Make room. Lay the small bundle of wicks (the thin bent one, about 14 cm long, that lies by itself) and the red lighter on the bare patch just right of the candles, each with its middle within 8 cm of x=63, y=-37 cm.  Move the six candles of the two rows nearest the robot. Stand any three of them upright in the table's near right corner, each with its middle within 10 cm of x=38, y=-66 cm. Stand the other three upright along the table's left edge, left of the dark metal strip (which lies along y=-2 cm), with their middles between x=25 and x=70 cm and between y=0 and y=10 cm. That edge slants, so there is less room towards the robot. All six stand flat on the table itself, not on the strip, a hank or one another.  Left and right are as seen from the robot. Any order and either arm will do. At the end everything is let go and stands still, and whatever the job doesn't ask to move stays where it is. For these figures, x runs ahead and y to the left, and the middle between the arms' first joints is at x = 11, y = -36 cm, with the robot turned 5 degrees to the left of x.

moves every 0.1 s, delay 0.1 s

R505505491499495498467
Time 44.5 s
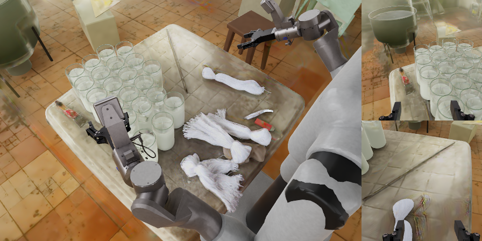C555 R560665465426556538546501589070e653657379 L446634346450528582586503552070e543661266

R510510481498491496467
R520518468498484492478
R525523457497479489495
R531529450498476486500
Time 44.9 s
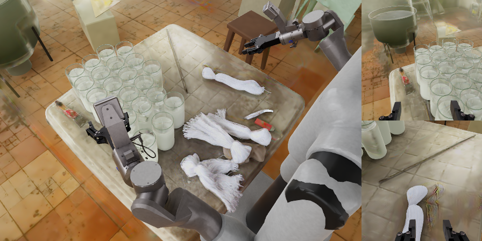C555 R564670455425562522530501595038e661653380 L446634346450528582586503552070e543661266

R532530446499474486500
R533531445499473486500
R533531445500473486500
R533531446502473486500e536458513
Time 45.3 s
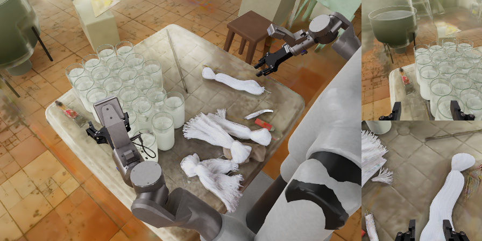C555 R576681434434575495493500600038e678642383 L446634346450528582586503552070e543661266

R532530444503473486500e533455517
R528526453503478488500
R521520463503483491500
R511511480502491495500e507484508
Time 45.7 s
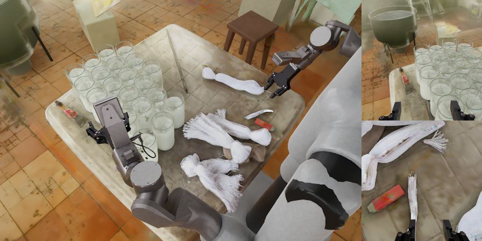C555 R587691415452585480461499592038e688629387 L446634346450528582586503552070e543661266

R504504492500497498500e504490507
R502501499
hold
hold
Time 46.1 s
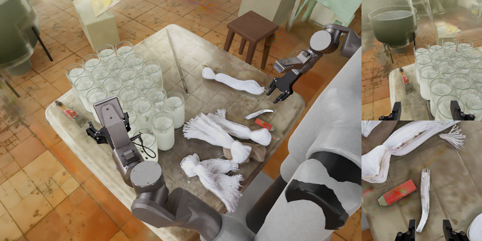C555 R589693411455587478456500590038e690625389 L446634346450528582586503552070e543661266

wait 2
R496508498
R492516496
R488523493
R486527493e489510509
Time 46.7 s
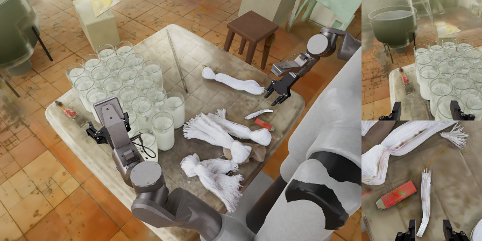C555 R587697410455587478456500590038e688627390 L446634346450528582586503552070e543661266

R485527492500499500500e488512508
R486526492
R487521494
R489517495
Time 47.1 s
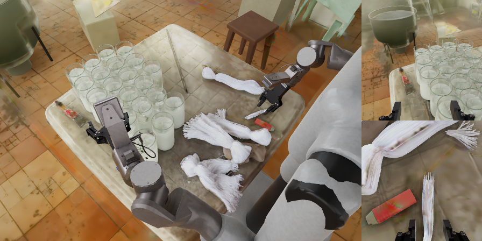C555 R582708408456587478455500590038e684631392 L446634346450528582586503552070e543661266

R492510497
R495506498
R497502499
R498501499
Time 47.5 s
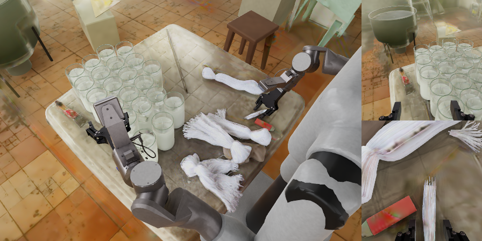C555 R580712406456587478455500590038e682634392 L446634346450528582586503552070e543661266

R498501500500499501462
R498501500500499501462
R499501500500500500475
R499500499500500500484
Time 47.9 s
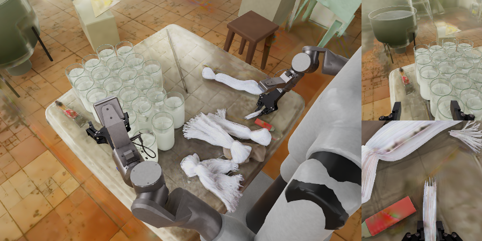C555 R579712407455587478455500589016e682634392 L446634346450528582586503552070e543661266

R497494500500500500484
R494488500500500500484
R487473502
R481461505
